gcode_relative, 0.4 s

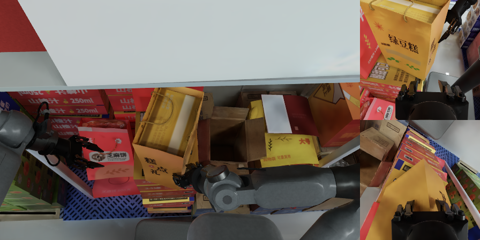R 333 48 60, 41 36 -84, -61 79 5, 53. L 337 304 136, 5 -65 -76, -97 -20 11, 52. Camera 33 57 1077, 43 0 -90, 4 -100 2

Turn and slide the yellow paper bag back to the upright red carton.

T1 G91 G1 X5.7 Y-12.9 Z2.4 A0.0 B-0.2 C1.8 S52.1
T2 G91 G1 X0.0 Y0.0 Z0.0 A0.0 B0.0 C0.0 S52.2
